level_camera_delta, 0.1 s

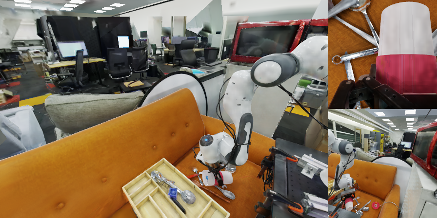R 310 782 506, 32 95 3, 8 0 -100, 83. Camera 903, -1 49 87, 100 3 0

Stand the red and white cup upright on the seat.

R515463497482489506459
